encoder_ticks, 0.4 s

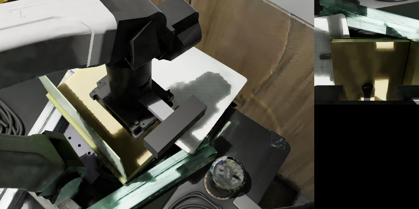R joints -13 66 47 -72 0 83, 158 10 96, -2 1 -100, -100 9 2, 25. Camera 4 -207 586, 36 29 -89, 64 -77 1
1906,2795,2580,1226,2048,2989,25

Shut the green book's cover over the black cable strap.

1796,2767,2700,1121,2102,2888,43
